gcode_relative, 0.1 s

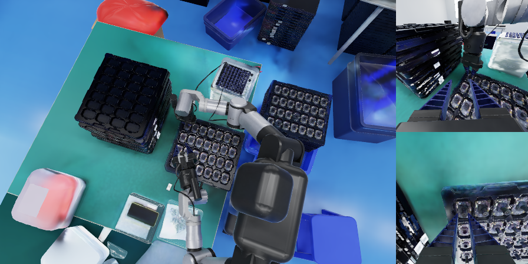R 441 -344 38, 0 0 -100, -100 5 0, 25. L 406 -179 194, 49 -83 -26, -86 -50 -1, 46. Camera 228 58 1381, 10 -27 -96, -95 -30 -1

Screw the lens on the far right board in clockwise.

T1 G91 G1 X0.5 Y0.2 Z0.4 A0.1 B-0.1 C0.0 S19.4
T2 G91 G1 X0.0 Y0.0 Z0.0 A0.0 B0.0 C0.0 S45.8
